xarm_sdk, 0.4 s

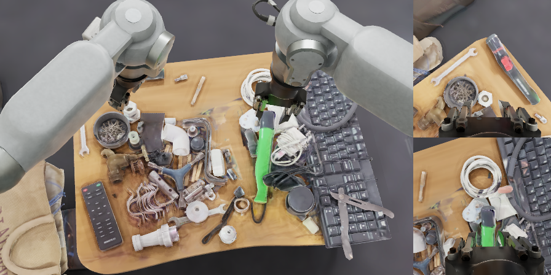R 519 -127 84, -3 8 -100, -25 -97 -7, 39. L 598 150 82, 13 16 -98, 79 -61 0, 45. Camera 127 47 1009, 37 -5 -93, -12 -99 0
right.set_servo_cartesian([519.0, -126.7, 84.3, -176.0, 2.9, -14.3])
right.set_gripper_position(344)
left.set_servo_cartesian([598.3, 149.9, 82.1, 179.9, -11.8, 52.5])
left.set_gripper_position(399)

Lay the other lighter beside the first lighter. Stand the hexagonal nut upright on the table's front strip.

right.set_servo_cartesian([523.2, -126.9, 62.7, -175.8, 2.0, -14.4])
right.set_gripper_position(354)
left.set_servo_cartesian([599.6, 150.0, 64.4, 179.8, -11.9, 54.0])
left.set_gripper_position(405)
